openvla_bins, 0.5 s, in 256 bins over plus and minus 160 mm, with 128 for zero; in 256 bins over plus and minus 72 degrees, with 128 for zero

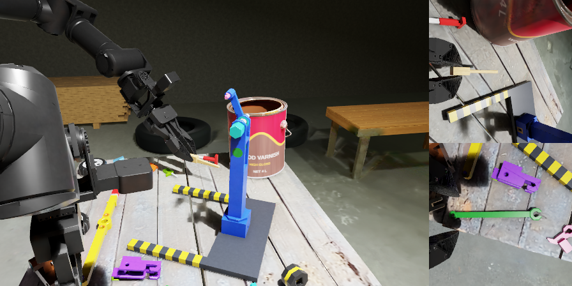R -206 237 476, 0 91 41, 40 38 -84, 54. L -65 39 890, 63 77 -2, -49 38 -79, 13. Camera 467, 0 -91 -41

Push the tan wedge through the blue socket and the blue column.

128 128 128 128 128 128 148 139 165 30 123 125 121 0
